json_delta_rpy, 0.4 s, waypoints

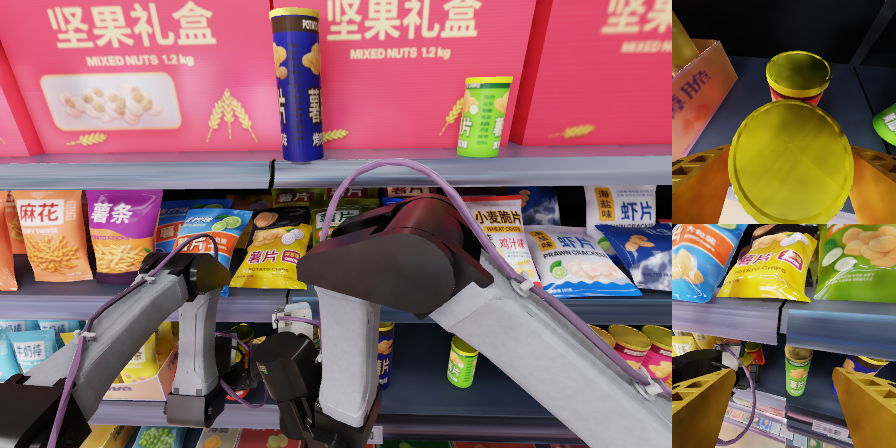R 305 100 -35, 95 24 -19, 24 -97 -1, 92. L 434 292 -253, 84 15 -51, 17 -99 -1, 92. Camera -132 -6 385, 91 5 -40, 4 -100 -2

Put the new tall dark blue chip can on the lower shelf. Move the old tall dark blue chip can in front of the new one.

{"right": {"position": {"x": -0.6, "y": -16.1, "z": 173.3}, "rotation": {"roll": -1.9, "pitch": -2.4, "yaw": -3.0}, "grip": 1.00}, "left": {"position": {"x": -4.9, "y": -1.0, "z": 2.6}, "rotation": {"roll": -0.4, "pitch": 0.4, "yaw": 0.4}, "grip": 1.00}}
